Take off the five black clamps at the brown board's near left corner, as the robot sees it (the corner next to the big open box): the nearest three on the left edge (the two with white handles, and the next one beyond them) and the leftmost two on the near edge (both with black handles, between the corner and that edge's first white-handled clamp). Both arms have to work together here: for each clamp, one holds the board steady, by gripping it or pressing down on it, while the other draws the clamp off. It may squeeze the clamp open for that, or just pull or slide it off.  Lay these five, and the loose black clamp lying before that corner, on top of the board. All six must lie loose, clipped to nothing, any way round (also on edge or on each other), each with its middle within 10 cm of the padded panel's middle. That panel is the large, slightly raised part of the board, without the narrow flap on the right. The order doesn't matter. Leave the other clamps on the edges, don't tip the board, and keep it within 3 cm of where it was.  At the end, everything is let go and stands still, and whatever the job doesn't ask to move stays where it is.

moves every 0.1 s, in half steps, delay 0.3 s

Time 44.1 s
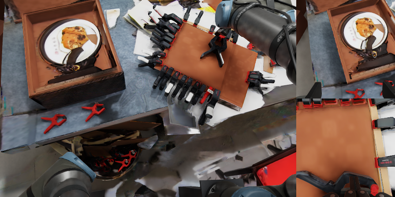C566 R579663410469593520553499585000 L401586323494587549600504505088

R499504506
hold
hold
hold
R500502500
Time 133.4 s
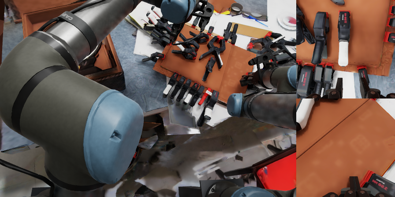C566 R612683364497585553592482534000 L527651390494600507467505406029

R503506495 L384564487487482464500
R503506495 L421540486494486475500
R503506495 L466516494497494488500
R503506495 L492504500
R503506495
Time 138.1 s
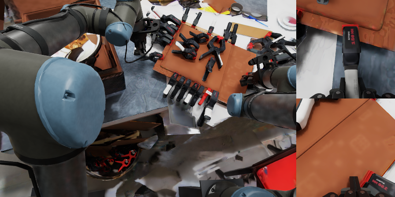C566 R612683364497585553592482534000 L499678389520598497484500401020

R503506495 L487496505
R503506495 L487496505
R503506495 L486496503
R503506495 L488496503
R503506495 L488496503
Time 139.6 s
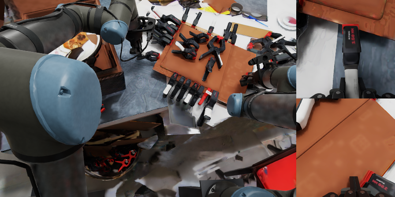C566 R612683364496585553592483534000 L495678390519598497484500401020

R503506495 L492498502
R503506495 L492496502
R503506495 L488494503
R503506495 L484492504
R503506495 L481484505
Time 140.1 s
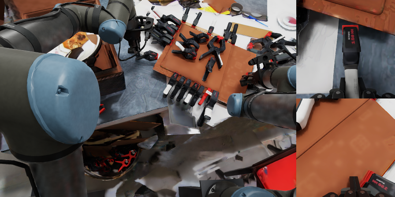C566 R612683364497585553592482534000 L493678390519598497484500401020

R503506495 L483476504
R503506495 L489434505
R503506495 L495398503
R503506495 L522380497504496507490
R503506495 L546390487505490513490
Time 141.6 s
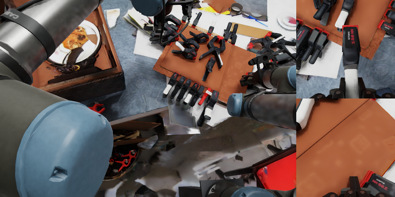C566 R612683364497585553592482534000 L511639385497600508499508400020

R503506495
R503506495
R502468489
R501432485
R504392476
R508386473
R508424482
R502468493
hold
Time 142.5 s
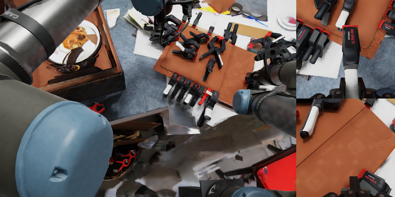C566 R613670361497586551592483534000 L511638385497600508499508400019

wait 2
L568532483
L692596443
L674590447
L654584440
L561536473
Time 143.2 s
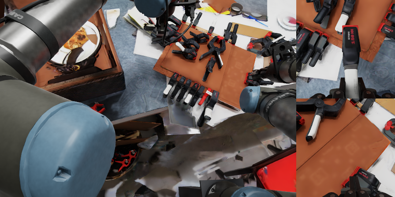C566 R614664359497586552592483534000 L513639384497600508499508400019

L550528477
hold
hold
hold
hold
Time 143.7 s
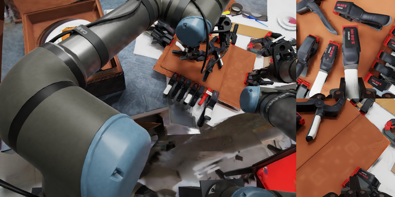C566 R614664359497586552592483534000 L544655374497600508499508400019

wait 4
L500512500
L500524500500498500490
L500534500
L500530500
L500528500
L500526502
L500528500
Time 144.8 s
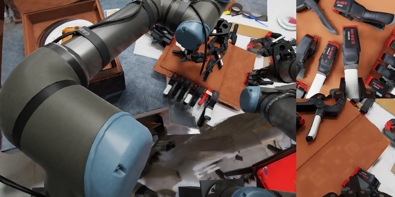C566 R614664359497586552592483534000 L543659374497600508500508400019

L500526500
L500526500
L500524500
L500516500500500500514
L500506500500500500509
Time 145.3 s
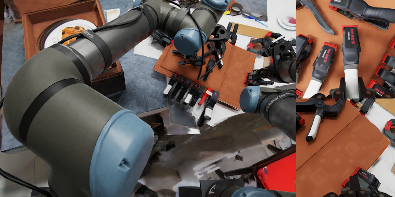C566 R614664359497586552592483534000 L543665374497600508500508400019

L500500500500500500509
hold
hold
hold
hold
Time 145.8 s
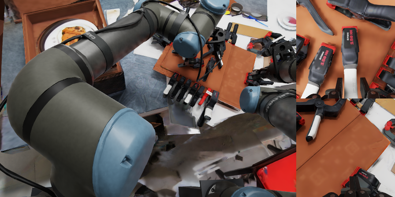C566 R614664359497586552592483534000 L543667374497600508500508400029

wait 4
L501464498
L503426495
L503390497
L503384497
L502424500
L502468500
hold
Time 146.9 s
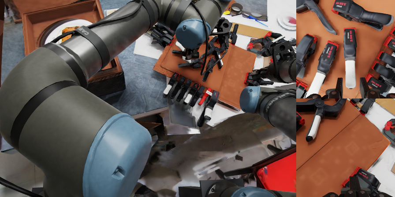C566 R614664359497586552592483534000 L544654374497600508500508400028

hold
L479494513498500499500
L421478548492500494500
L350454584489500488500
L304438601490500484500
L309440586492500483500
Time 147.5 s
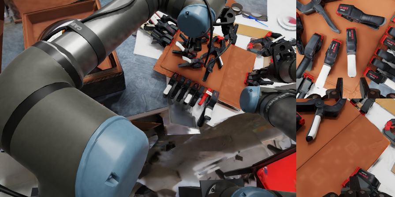C566 R614664359497586552592483534000 L541647375497600507500507400028

L361460555495500487500
L433480522496500493500
L483496504
hold
hold
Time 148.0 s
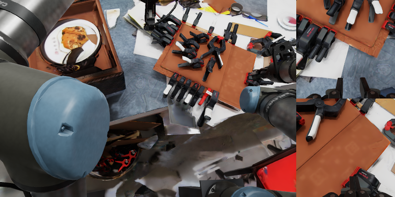C566 R614664359497586552592483534000 L506636392508600501500501400028

hold
R500500500500500500540 L500502500500500500540
R500500500500500500540 L500502500500500500540
R500500500500500500540 L500502500500500500540
R500500500500500500540 L500500500500500500540
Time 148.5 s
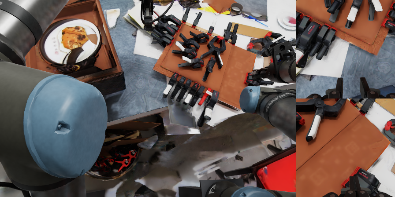C566 R614664359497586552592483534001 L504635393509600500500500400029

R500500500500500500540 L500500500500500500534
R500500500500500500540 L500500500500500500522
R500500500500500500532 L500500500500500500510
R500500500500500500519
R500500500500500500506
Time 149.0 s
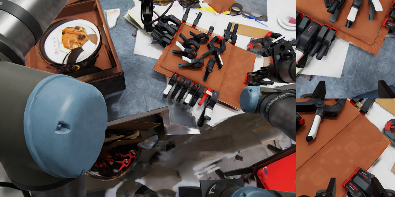C566 R614664359497586552592483534062 L504635393509600500500500400083

hold
hold
hold
hold
hold
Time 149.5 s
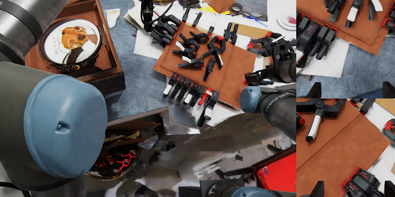C566 R614664359497586552592483534087 L504635393509600500500500400088

hold
hold
hold
hold
hold
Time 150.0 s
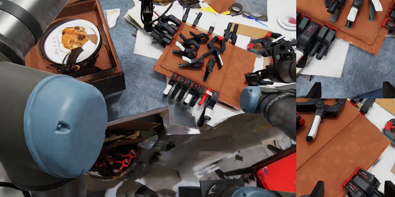C566 R614664359497586552592483534087 L504635393509600500500500400088

hold
hold
hold
hold
hold
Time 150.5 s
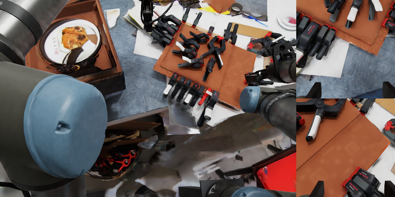C566 R614664359497586552592483534087 L504635393509600500500500400088

done
